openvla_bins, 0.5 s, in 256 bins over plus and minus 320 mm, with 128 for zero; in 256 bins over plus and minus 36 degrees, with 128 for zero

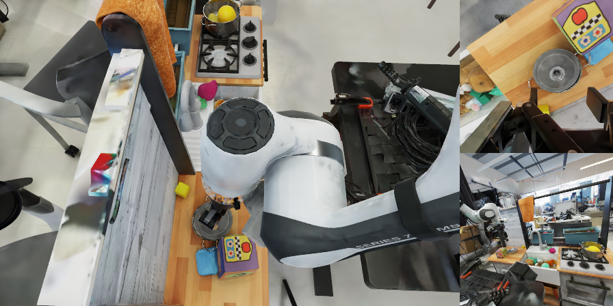R -11 109 618, -6 41 91, -54 75 -37, 60. Camera 775, 0 -45 -89

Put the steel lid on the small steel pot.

128 128 128 128 128 128 173
